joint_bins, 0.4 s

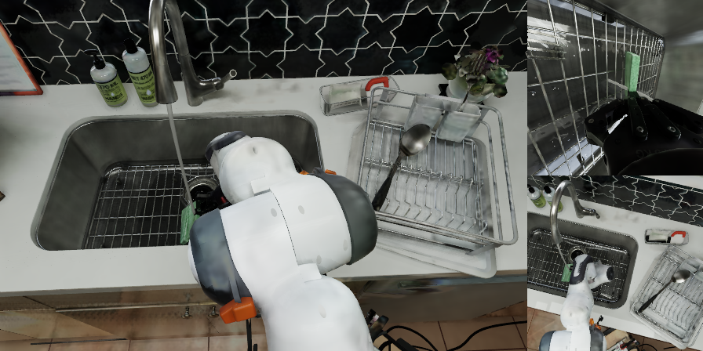R joints -30 39 -2 -112 77 132 -51, 210 587 92, -51 51 -69, -48 49 73, 3. Camera 2 143 993, 40 36 -84, 67 -75 0

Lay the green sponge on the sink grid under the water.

128 129 128 129 128 128 128 0
